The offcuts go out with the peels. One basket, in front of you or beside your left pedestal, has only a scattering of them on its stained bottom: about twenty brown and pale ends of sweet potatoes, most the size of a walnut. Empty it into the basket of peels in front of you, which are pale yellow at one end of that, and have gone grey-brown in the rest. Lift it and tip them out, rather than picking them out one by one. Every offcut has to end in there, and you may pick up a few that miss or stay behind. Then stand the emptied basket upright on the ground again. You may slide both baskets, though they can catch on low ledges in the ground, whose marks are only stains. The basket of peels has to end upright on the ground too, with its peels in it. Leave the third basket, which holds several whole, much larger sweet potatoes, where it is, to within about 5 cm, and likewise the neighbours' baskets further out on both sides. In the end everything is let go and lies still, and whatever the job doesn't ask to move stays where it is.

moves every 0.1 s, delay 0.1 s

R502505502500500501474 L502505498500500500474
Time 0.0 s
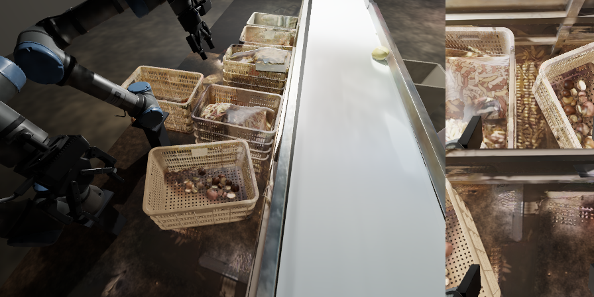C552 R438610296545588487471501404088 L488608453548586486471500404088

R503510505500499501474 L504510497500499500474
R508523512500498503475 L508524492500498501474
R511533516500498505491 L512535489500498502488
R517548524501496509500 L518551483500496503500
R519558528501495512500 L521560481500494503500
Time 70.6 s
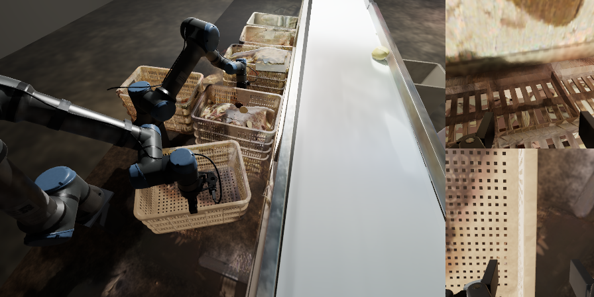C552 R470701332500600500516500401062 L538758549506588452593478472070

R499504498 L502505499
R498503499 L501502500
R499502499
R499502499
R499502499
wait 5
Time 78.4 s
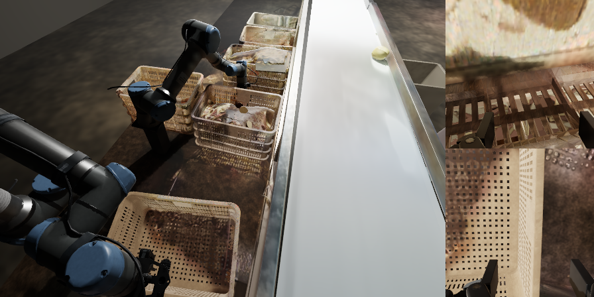C552 R446673262500600500489500401062 L539760549506588452593478472070

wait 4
L499500497
L498500494
L498500492
L498500492
L499500494
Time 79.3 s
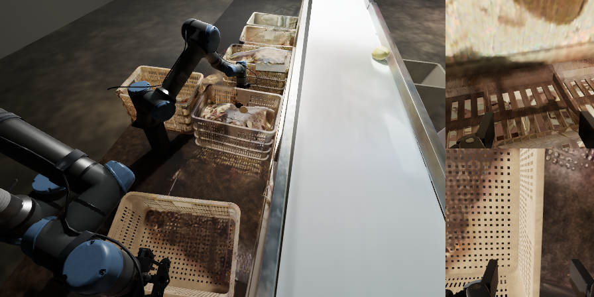C552 R446673262500600500489500401062 L538760546506588452593478472070

L499500495
L500500497
L499500496
L499501496
L499501495
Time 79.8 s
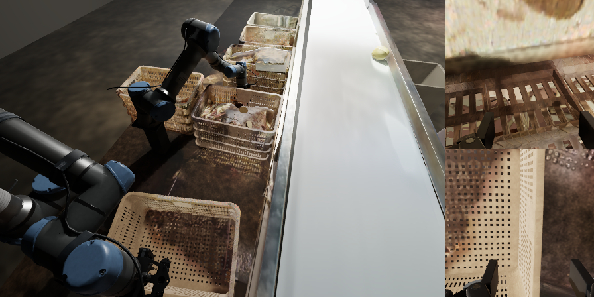C552 R446673262500600500489500401062 L538760545506588453593478472070

L498501493
L498501492
L498501491
L500500500500500500500
L500500500
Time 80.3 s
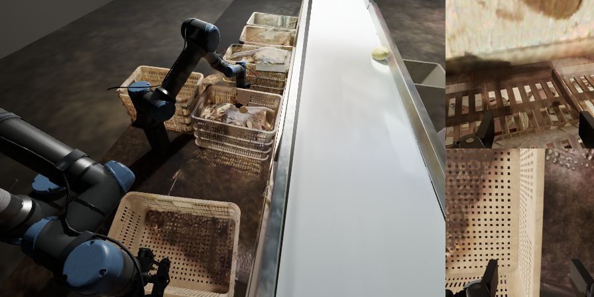C552 R446673262500600500489500401062 L538759545507588453593478472070

L502501505
L501501503
L502500504
L499502500
L499502500
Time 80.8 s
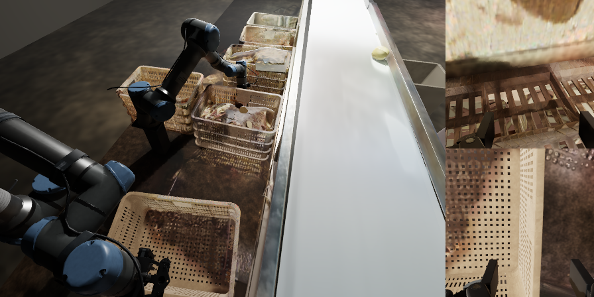C552 R446673262500600500489500401062 L538759546507588453593478472070

L499502499
L499502499499500501500
L499502499
hold
L500500499
hold
L499500498
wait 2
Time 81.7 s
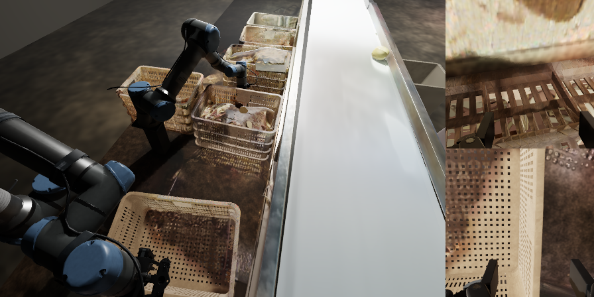C552 R446673262500600500489500401062 L538760546506588452593478472070

L501499499
hold
L500499499
hold
L500499499
hold
L500500499
L499500498
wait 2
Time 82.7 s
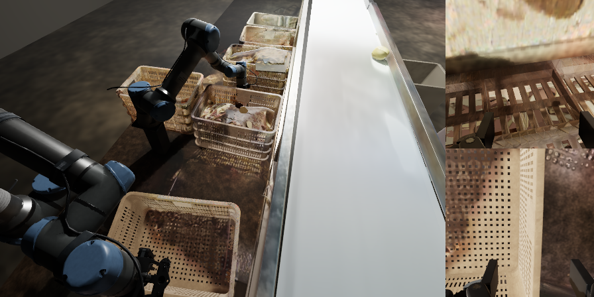C552 R446673262500600500489500401062 L538759545506588452593478472070

hold
L500500499
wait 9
L500500498
L500500497
L499500497
L499500497
L499500496
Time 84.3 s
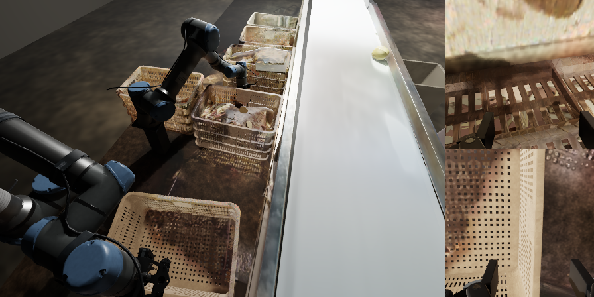C552 R446673262500600500489500401062 L538759545506588453593478472070

L499501495
L498501494
L498501493
L498501492
L498501492
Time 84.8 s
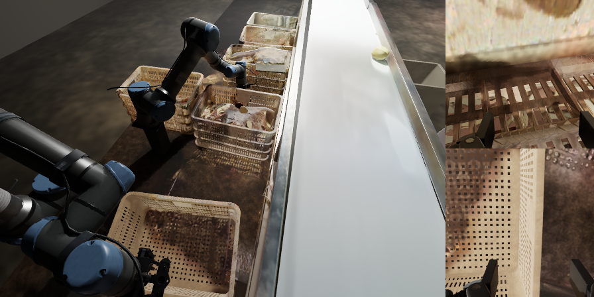C552 R446673262500600500489500401062 L538759545507588453593478472071

L500500500500500500500
L500500500
L502502505
L504503510
L503503508
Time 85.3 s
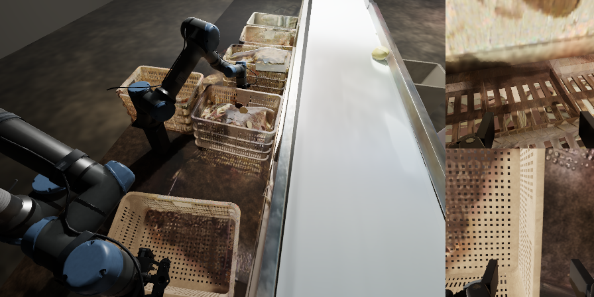C552 R446673262500600500489500401062 L539759546507588454593478472070

L500502504
L499502500
L499502500
R503500505500500500489 L499502501
R505500511500500500489
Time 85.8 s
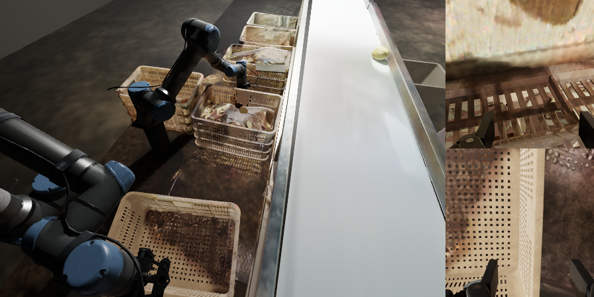C552 R446673263500600500489500401061 L539759547507588453593478472070

R512500528500501500490
R517499541
R525499560
R529499570
R533499579
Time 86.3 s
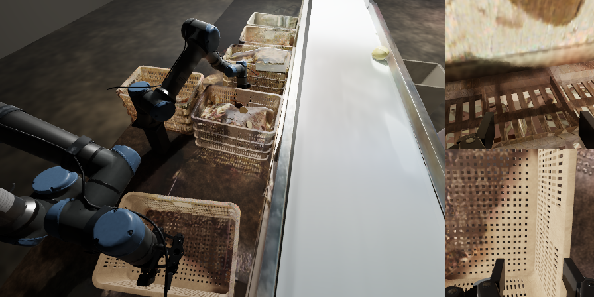C552 R455673283500600500489500401051 L539759547507588453593478472070

R534499580500501500500
R534499581
R534500581500502500500
R534500582
R534500582
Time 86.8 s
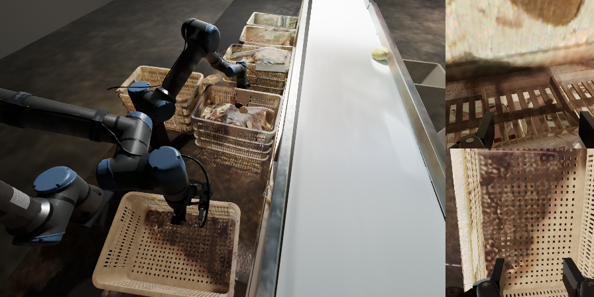C552 R470673320500600500487500401051 L539759547507588453593478472070

R534500582500502500500
R534501581
R534501581
R534501582500502500500
R533501582
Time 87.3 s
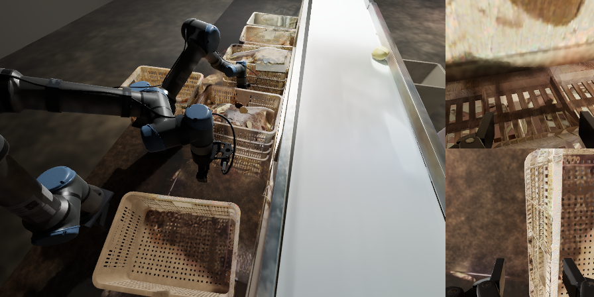C552 R486673357500600500485500401051 L539759547507588453593478472070

R533502582500503500500
R533503581
R533504582500503500500
R532505582
R532506582500503500500
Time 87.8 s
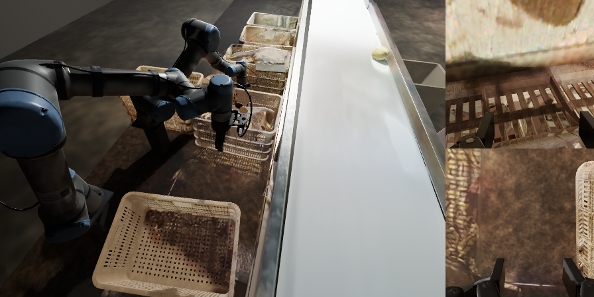C552 R501675395500600500481500402051 L539759547507588453593478472070

R532509582500503500500
R532511582500504500500
R531516581500504500500
R531520579500504500500
R528534573500504500500
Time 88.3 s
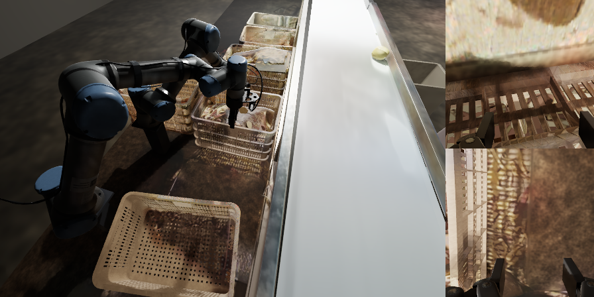C552 R516681432500600500475500403051 L539759547507588453593478472070

R525544567500505500500
R516557546500504500500
R511562530
R505560511
R502554505
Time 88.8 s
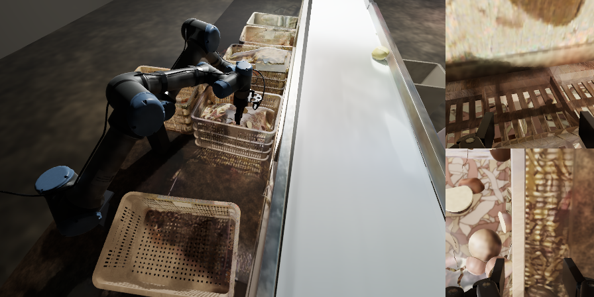C552 R524705452500600500471500404051 L539759547507588453593478472070

R500542499
R500536498
R500523498
R500516498
R500507497
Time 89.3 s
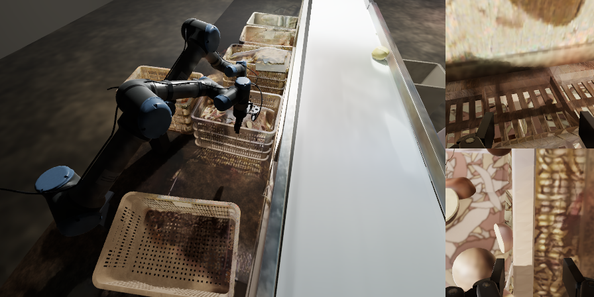C552 R523719452500600500471500404051 L539759547507588453593478472070

R499504495
R499501494
R500498495
R501497497
R501497498
